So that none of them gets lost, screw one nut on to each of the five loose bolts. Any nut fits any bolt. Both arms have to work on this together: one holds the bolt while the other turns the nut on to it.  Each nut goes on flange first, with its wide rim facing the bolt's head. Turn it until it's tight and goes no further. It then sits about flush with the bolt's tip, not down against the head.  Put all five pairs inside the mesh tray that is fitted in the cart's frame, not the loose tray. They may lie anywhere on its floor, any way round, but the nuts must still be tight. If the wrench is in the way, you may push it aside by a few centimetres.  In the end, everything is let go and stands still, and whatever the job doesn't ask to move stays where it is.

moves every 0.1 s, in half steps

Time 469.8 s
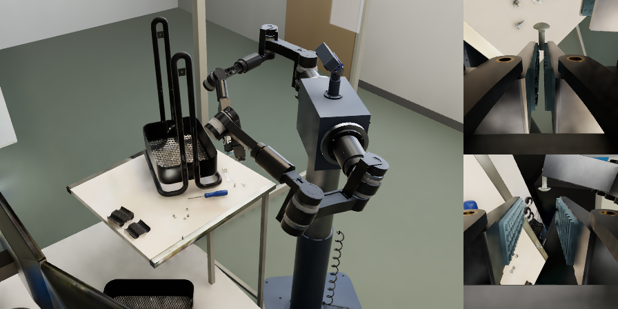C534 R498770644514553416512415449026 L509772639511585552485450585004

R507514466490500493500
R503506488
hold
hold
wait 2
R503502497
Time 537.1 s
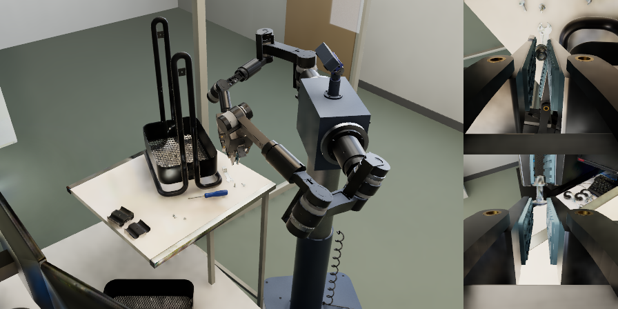C534 R502776638515550415401502484011 L503770636491586550403503477009

L500500500500500500491
L500500500500500500491
L500500500496530517492
L500500500500508504492
L500500500497540523492
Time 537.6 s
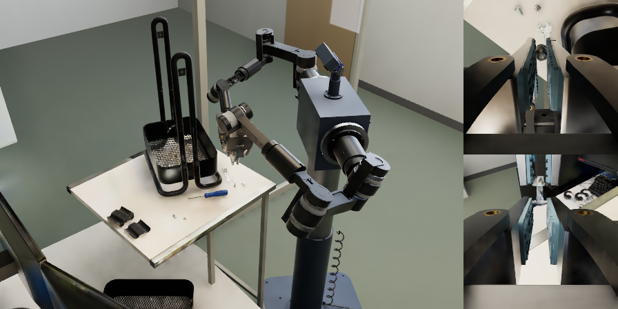C534 R503776638515550415401502484011 L503770636492586550400494493009

L500500500492582547492
L500502500490590552492
L500500500500500500493
L500500500500500500492
L500500500497530519492
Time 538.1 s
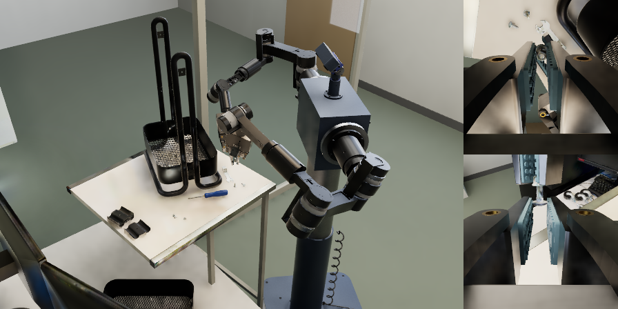C534 R502776638515550415401502484011 L503770636491586550410472532008

L500500500500508504492
hold
hold
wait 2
L500502500500500500514
L500502500500500500514
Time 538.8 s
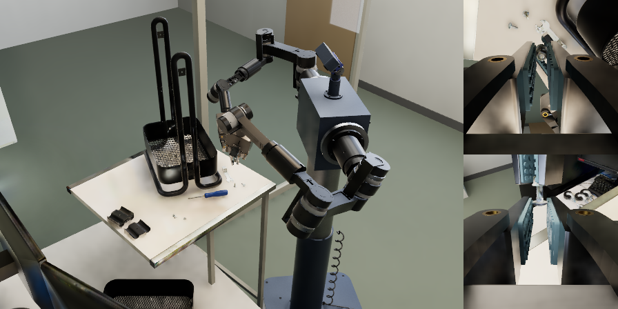C534 R502776638515550415401502484011 L503770636492586550410471534013

L500500500498500501512
hold
hold
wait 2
L502474484
L504448470
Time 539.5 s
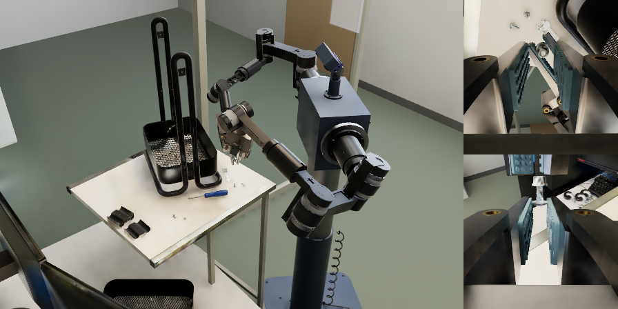C534 R503776638515550415401502484011 L504766634491586550411471535020

L503466481
L500492496
hold
hold
R487470534508510499490
R474442570514522498490
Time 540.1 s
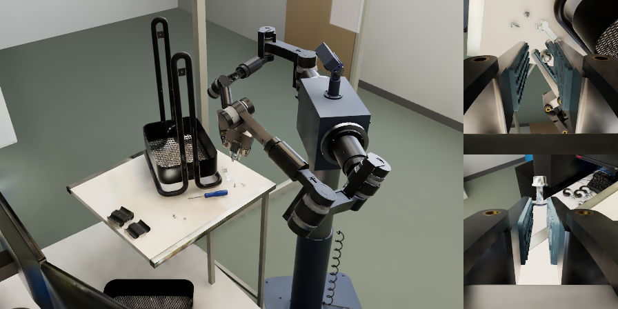C534 R502772642511553416401504489011 L504763633491586550411471534020

R468432582516524502490
R463430584517524504490
R465432583516522502490
R466428581516522502490
R470430581516522502490
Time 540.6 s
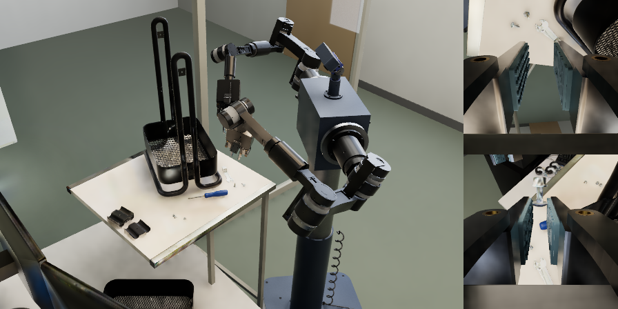C534 R493754664494565425401505512011 L504763633491586550411471534020

R468430582516524502490
R469430584518524501490
R470430581516522502490
R481458546517478534490
R495488509519432564490
